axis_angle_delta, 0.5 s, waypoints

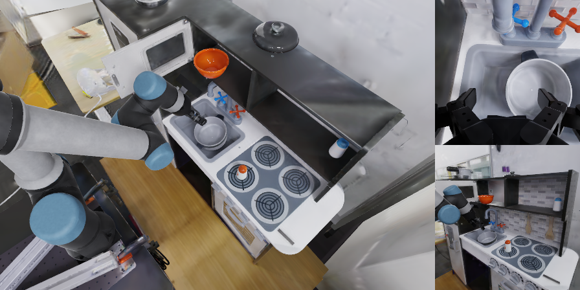R 512 77 575, 50 0 -87, 0 -100 1, 84. Camera 176 -404 1313, 35 38 -85, 74 -68 0

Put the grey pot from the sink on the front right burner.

position: 1.4 0.1 -5.7; rotation: 0.59 -0.81 0.04 1.2; gripper: 4.2
